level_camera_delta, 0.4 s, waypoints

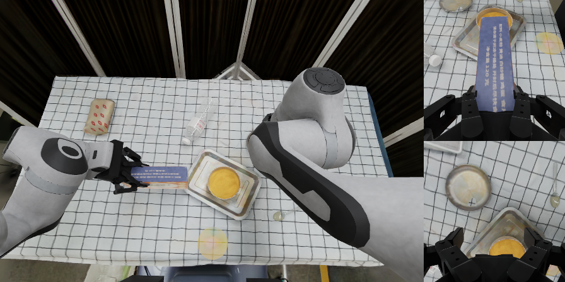R 200 642 249, -1 100 0, 24 1 -97, 85. L -177 701 175, 63 77 -1, 1 -3 -100, 40. Camera 843, 4 92 39, 100 -4 0

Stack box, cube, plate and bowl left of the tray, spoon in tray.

R557523512499497499501 L451517482503502500460
